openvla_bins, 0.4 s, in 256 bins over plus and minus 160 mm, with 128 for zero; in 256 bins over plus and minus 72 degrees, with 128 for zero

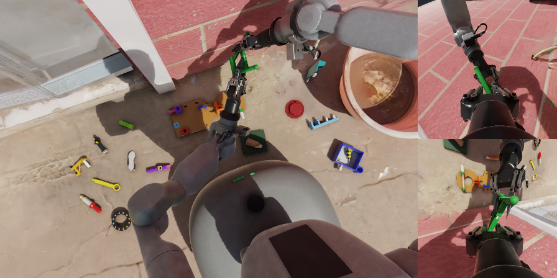R 92 -294 830, -54 -4 84, -81 28 -51, 20. L 107 -244 789, 19 -90 -39, 48 -26 84, 27. Camera 1142, 0 -5 -100

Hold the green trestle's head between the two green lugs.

127 128 127 128 128 129 0 128 128 128 128 128 128 60
